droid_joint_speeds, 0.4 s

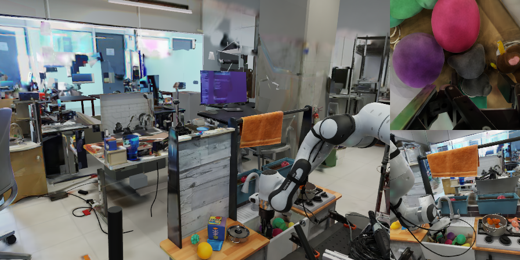R joints -16 76 11 -83 -36 157 -34, 637 -47 47, 4 -5 -100, -81 58 -6, 55. Camera -146 912 860, 80 -55 -23, -57 -82 0

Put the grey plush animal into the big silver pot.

[0.00, 0.00, 0.00, 0.00, 0.00, 0.00, 0.00, 0.38]
